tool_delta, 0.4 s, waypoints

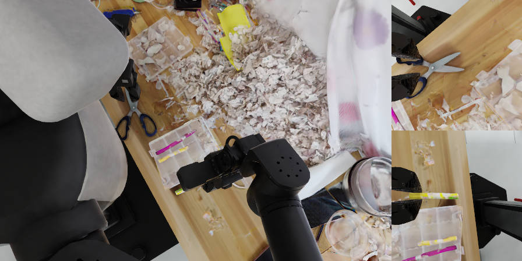R 18 859 82, -32 94 -13, -39 0 92, 10. L -196 866 319, -1 99 -15, 100 0 -8, 21. Camera 943, 0 97 25, 100 0 0

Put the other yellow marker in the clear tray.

R500591541503499491490 L500500500500500500501
